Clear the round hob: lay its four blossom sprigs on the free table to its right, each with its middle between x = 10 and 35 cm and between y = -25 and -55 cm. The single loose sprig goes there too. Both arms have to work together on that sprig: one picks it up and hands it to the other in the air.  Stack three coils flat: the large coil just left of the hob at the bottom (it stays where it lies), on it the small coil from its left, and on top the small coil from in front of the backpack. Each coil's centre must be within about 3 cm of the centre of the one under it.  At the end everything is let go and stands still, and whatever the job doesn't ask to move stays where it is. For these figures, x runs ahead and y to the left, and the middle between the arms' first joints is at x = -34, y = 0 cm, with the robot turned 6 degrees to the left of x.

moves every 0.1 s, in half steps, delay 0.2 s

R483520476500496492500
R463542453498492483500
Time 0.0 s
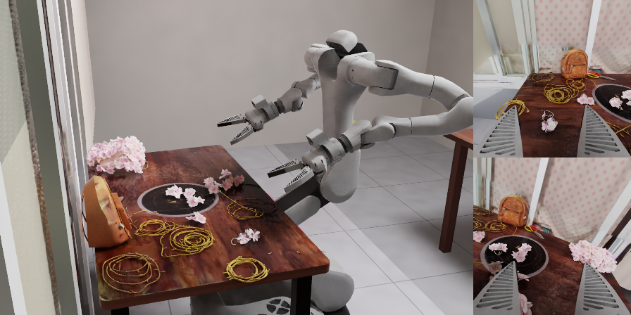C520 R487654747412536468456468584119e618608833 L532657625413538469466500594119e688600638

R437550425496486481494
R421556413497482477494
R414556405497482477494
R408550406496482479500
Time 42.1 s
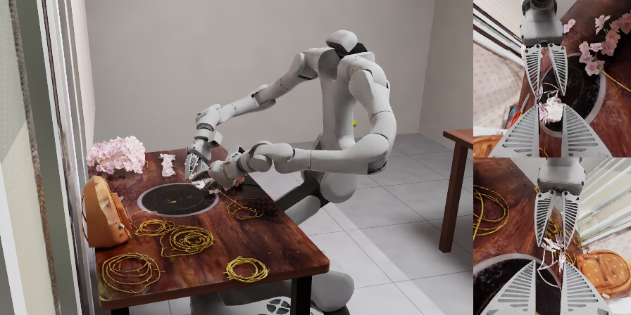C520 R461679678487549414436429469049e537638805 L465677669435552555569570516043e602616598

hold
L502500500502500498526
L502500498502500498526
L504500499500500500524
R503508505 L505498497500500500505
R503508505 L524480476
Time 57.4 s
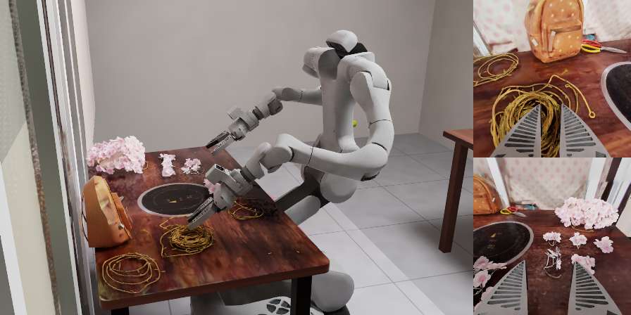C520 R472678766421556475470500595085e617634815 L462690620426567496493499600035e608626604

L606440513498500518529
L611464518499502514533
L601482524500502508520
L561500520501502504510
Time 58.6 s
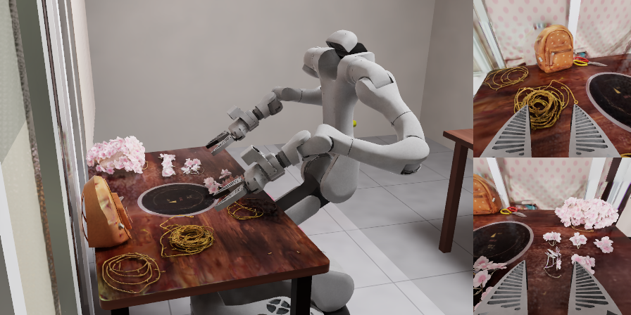C520 R472678766421556475470500595085e617634815 L483674622417556495493500600079e635620603

hold
hold
hold
hold
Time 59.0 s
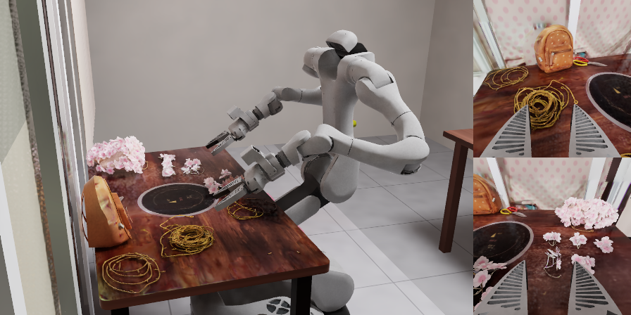C520 R472678766421556475470500595085e617634815 L483674622417556495493500600079e635620603

hold
hold
hold
hold
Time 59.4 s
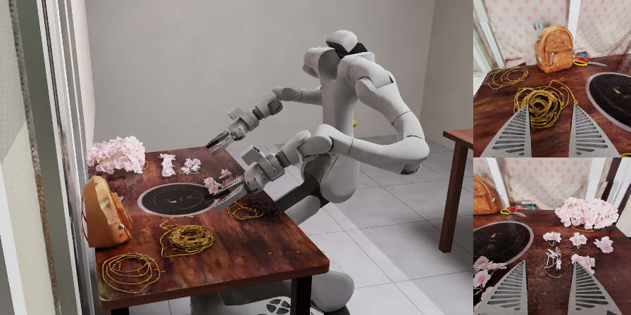C520 R472678766421556475470500595085e617634815 L483674622417556495493500600079e635620603

done
